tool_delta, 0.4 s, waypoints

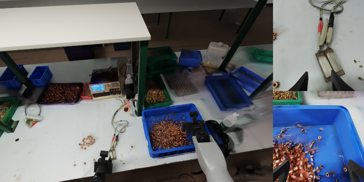R 360 820 438, 9 62 78, 99 -14 1, 89. L -184 907 241, 4 62 78, 99 6 -9, 33. Base. Camera 976, 0 75 66, 100 0 0

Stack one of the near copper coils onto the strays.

R500500500500500500500 L454411475515491492501 B500500500
